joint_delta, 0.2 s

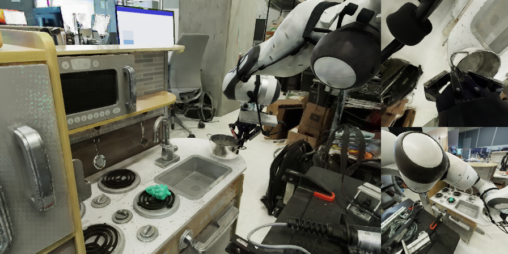R joints -15 89 -39 -49 59 133 -8, 653 -442 114, 17 -3 -98, 73 67 11, 6. Camera 235 408 533, 58 -73 -36, -77 -64 4

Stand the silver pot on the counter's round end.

R503497499495499500497494
